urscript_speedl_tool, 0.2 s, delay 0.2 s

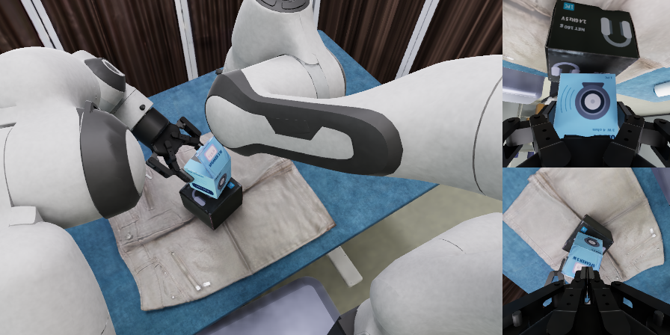R -40 600 479, -23 97 12, -13 9 -99, 1. L -122 751 519, 73 57 -36, 44 1 90, 66. Camera 903, 0 83 56, 100 0 0

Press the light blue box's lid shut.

speedl(in_tool([-0.010, -0.005, 0.000, -0.02, 0.00, 0.00]), a=5) # right
rq_move(254) # right
speedl(in_tool([0.000, 0.000, 0.000, 0.00, 0.00, 0.00]), a=5) # left
rq_move(58) # left
